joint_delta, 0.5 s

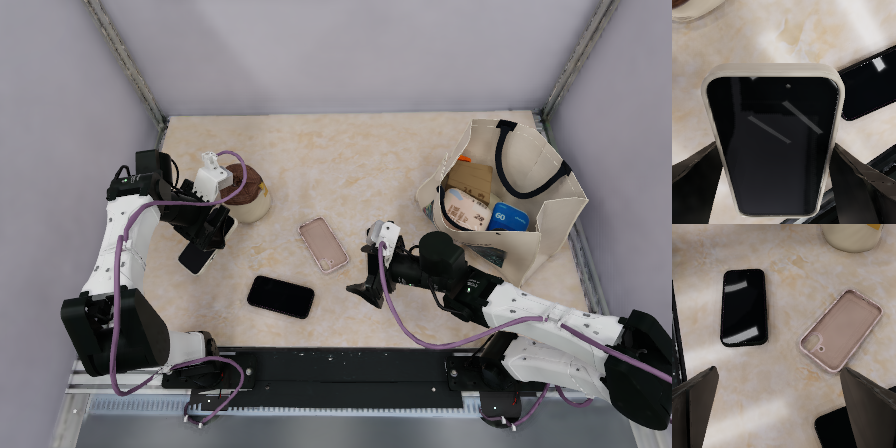R joints 50 58 25 18 -20 -6, 176 -18 171, 32 91 -26, 94 -33 -1, 86. L joints 10 77 66 -62 25 43, 264 303 159, 32 -38 -87, -62 -78 11, 75. Camera -163 -5 955, 49 4 -87, 1 -100 -4

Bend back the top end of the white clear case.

R500500500500500500499 L564585484583399403484
